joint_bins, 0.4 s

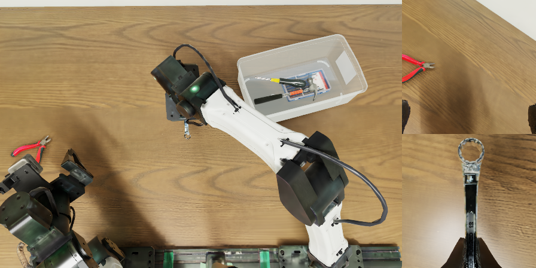R joints 45 120 101 -50 7 37, 368 77 111, 33 15 -93, 12 -99 -12, 9. L joints 39 19 28 -37 19 -10, 195 344 203, 84 28 -46, 46 -83 31, 94. Camera 23 40 904, 33 -1 -95, -1 -100 0

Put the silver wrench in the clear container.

85 109 129 93 141 209 0 128 128 128 128 128 128 255
